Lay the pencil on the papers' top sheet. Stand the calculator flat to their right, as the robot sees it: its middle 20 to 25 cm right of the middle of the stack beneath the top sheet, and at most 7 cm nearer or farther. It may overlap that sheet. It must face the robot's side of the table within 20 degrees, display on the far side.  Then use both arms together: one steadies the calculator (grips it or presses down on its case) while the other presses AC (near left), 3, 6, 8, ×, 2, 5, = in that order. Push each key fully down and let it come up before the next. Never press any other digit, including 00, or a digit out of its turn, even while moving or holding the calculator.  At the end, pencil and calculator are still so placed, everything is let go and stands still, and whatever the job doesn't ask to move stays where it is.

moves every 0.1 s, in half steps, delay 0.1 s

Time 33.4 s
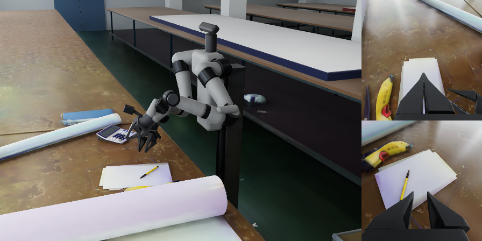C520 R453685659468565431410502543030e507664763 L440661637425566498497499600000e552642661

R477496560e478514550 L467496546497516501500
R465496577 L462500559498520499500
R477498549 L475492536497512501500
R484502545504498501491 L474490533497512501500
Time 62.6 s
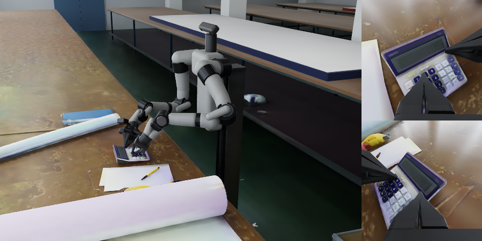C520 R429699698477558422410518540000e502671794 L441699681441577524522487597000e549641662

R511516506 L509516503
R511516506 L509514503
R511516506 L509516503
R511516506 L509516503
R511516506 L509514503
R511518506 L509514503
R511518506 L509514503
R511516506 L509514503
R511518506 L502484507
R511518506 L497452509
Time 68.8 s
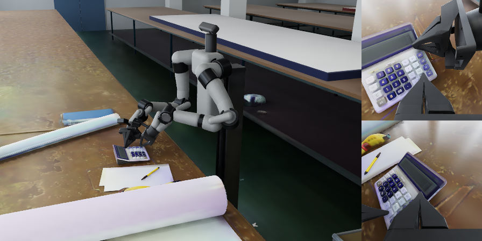C520 R429699698477558422410518540000e502671794 L449698701442577525523486596000e554650668

R509516505 L503512499
R509516505 L505512498
R509516505 L508512496
R509516505 L510516497
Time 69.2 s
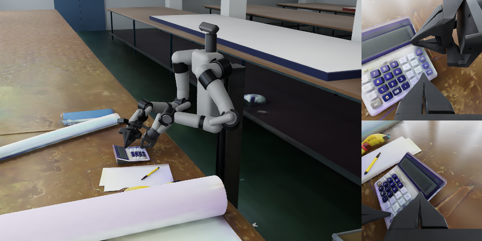C520 R429699698477558422410518540000e502671794 L449700701442578525523486596000e555651669

R508516507 L508512496e511510510
R508516507 L508512496e509510512
R509516505 L508512494
R509516505 L508512496
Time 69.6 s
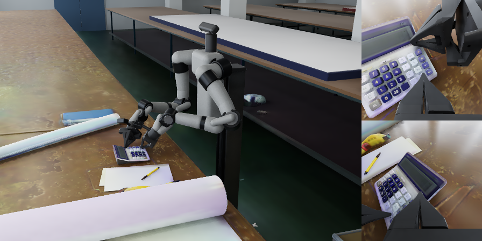C520 R429699698477558422410518540000e502671794 L449700701441576526524486596000e556652670

R509516505 L508512496
R509516505 L508512496
R509516505 L508512496
R509516505 L508512496
R509516505 L508512494
R509516505 L501482498
R508516507 L494454500
R509516505 L492458499
R506496496 L489452494497498508500
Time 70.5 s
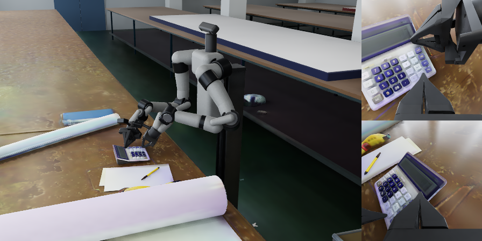C520 R429699698477558422410518540000e501671794 L449696701442578525523486596000e556653670

R503476486 L504452489495496509500e514516515
R504448499501500498528 L515450482493496508530e526516516
R507418509497500501528 L521462482495496507530
R511408523497500503540 L524468474495496507540
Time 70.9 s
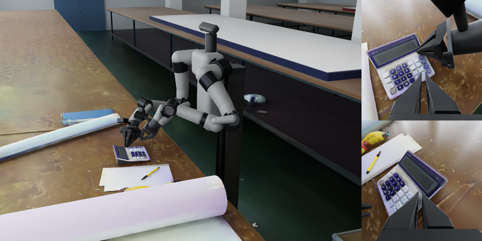C520 R431694700479561424411521542023e501671795 L450686698436574521521491597025e558648667

R517426531497498503533 L527472471494498506536
R512450525497498503521 L524484468489500500524
R511458523497498501535 L517482464489500502540
R512460525498500499529 L513480475494498506532
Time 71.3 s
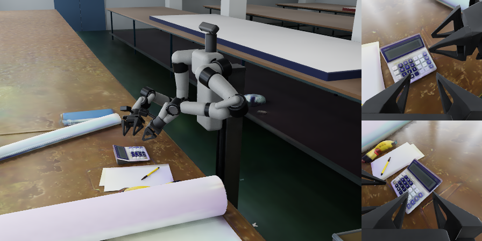C520 R434684704479560423411520541061e501671798 L454682694434573519520493598065e560628656

R510464525499500502516 L516482474492498504519
R511468517 L506480477492498504500
R508474513 L503484484
R506476513497500501506 L503488491497500503500
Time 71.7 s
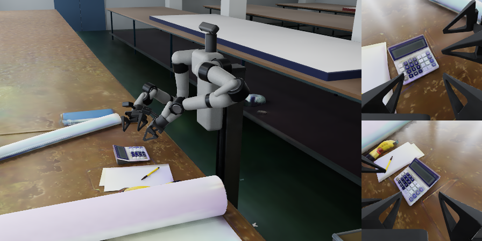C520 R436680709478561424411519541083e501671802 L457680690432571515518496598089e558611652

R505476510497500501506e492494516 L503488492
R507478509e490494518 L503490492496500505500
R500480513 L503488492496500505500
R498476512 L505490493496502505500
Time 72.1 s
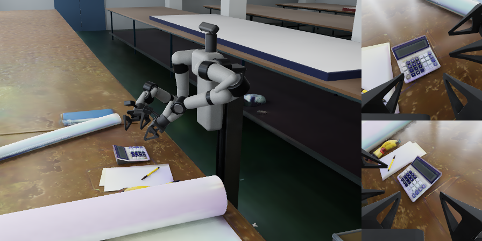C520 R439679712480561423411521540089e501671805 L458679689430570514517497599089e558605652

R500476506 L498488493496502505500
R499480502 L499494497
R498484499 L497496501
R497484497 L499496502
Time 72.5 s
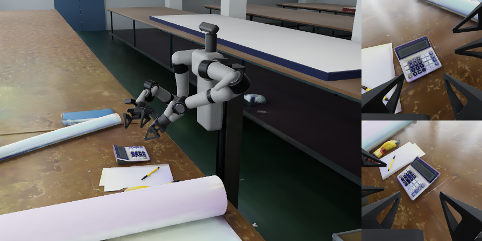C520 R439678713479561424411520540089e501670806 L459678688429569513517499599089e559603652

R497482497 L499496502
R497486497 L499496502
R498492499 L497496503
R498494499 L499496504
R498494499
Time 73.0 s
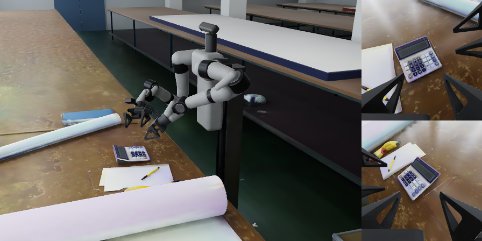C520 R439677713479561423411520540089e501670806 L458678688429569513517500598089e559602652

hold
hold
L494502475501494498480
L486506449500488494480
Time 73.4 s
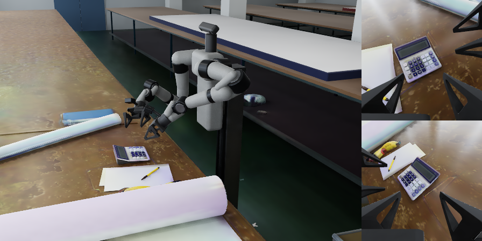C520 R439677713479561423411520540089e501670806 L458678688429569513517499598080e558602652

L482510426498486493468
L479506427500490494480
L481510428500490494490
L481512428499488496480
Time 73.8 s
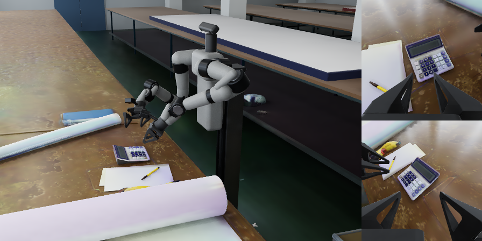C520 R439677713479561423411520540089e501670806 L455680675431572508510499599047e558602652

L481516432500490494480e487508502
L481518432500490494489e485510501
L478514431499490496482
L475518432499490497482
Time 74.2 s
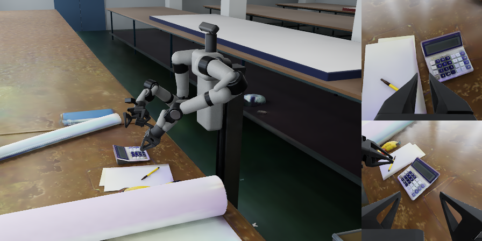C520 R439677713479561423411520540089e501670806 L453684661434575503503498600020e556604652

L481526434499490496492
L485536446501492496496
L486538455501492496500
L491534465501492496500
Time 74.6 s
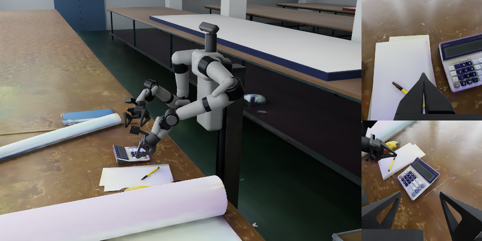C520 R439677713479561423411520540089e501670806 L448691647436577498496500600000e553612652

L494530475501494496500
L495524477501496496500
L497522484501494496500
L498518489499494496500
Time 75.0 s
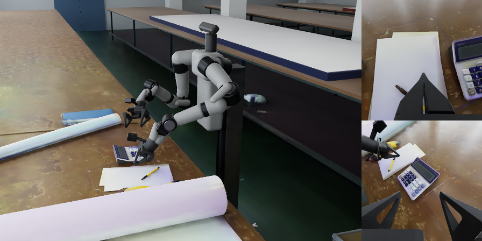C520 R439677713479561423411520540089e501670806 L447695643438578497493499600000e551616653

L499516491499494497500
L500514487499494497500
L501514485499494497500
L501516485499494497500
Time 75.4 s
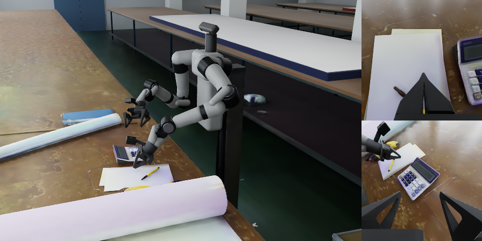C520 R439677713479561423411520540089e501670806 L447698642439579496491499600000e549619653

L500514487499494497500
L501508490499494497500
L503504492
L503502492
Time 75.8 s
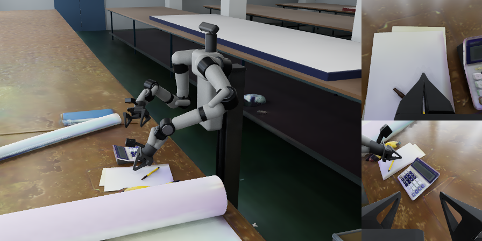C520 R439677713479561423411520540089e501670806 L446700641440580494489499599000e548621654

L502502494
L502502494
L503502497
L503502497
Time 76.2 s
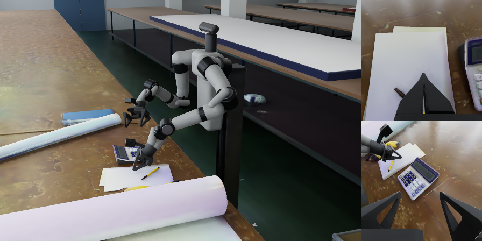C520 R439677713479561423411520540089e501670806 L446700640440580493488499599000e548621654

hold
hold
hold
hold
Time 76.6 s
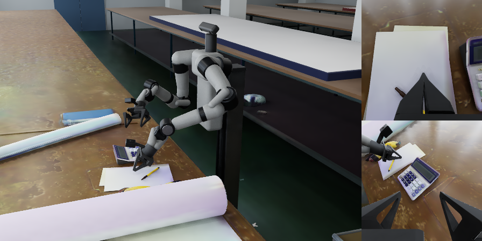C520 R439677713479561423411520540089e501670806 L447700640440580493488500599000e548621654

L500504500
L500508500
L502512501
L501512503
L501512503
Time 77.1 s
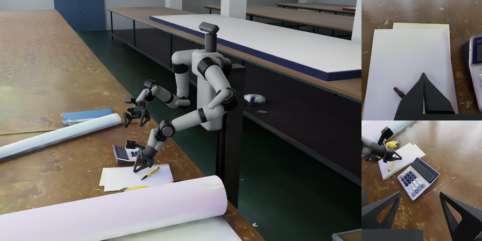C520 R439677713479561423411520540089e501670806 L447702640441580493487499599000e548622654

L503512503
L506514502
L500500500
hold
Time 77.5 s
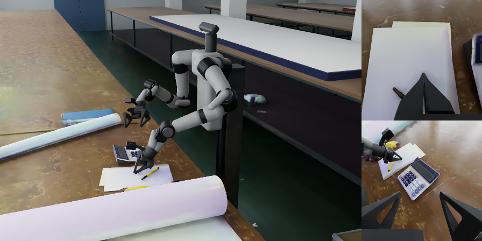C520 R439677713479561423411520540089e501670806 L447703640441580492487500599000e548623654

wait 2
L497502508
L495502513
L494502517
L493500521
L494502523
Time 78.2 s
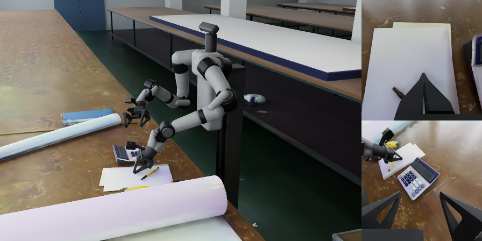C520 R439677713479561423411520540089e501670806 L447703640440580491486501599000e548624655

L493502525
L496502524
L500504519
L501504515
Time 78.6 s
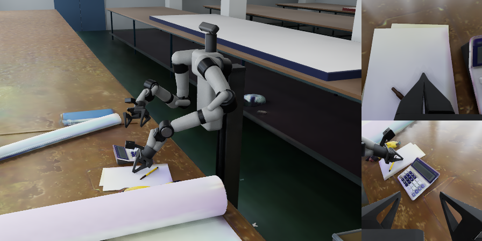C520 R439677713479561423411520540089e501670806 L446703641440580491486501599000e548625655

L501502515
L499502515
L499502515
L500502511
L501502509
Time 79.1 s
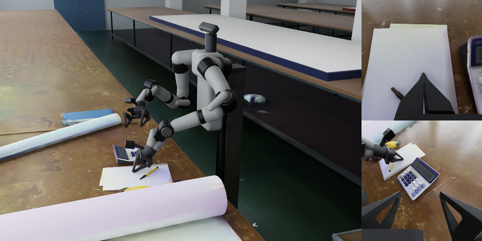C520 R439677713479561423411520540089e501670806 L446703642440580491487501599000e547625655

L502502507
L501502504
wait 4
L498484499
L497468497
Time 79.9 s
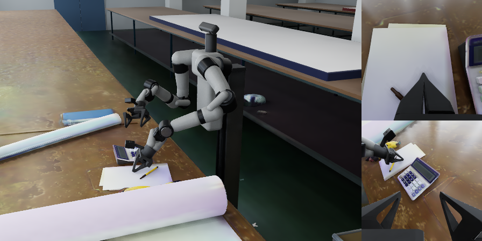C520 R439677713479561423411520540089e501670806 L445703643440580492487500599000e548624655

L501440498496500505528
L503414491492500510528
L512406489491500514540
L517408493491500514533
